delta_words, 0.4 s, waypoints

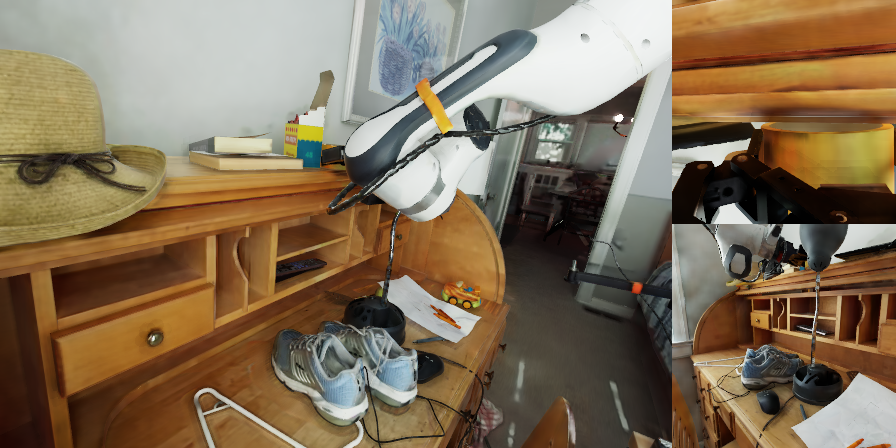R 14 63 748, -53 27 80, -84 -1 -55, 89. Camera 669, 3 27 96, 99 -11 0

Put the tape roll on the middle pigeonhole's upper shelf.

R right 4 up 6 tipaway 1 close 41
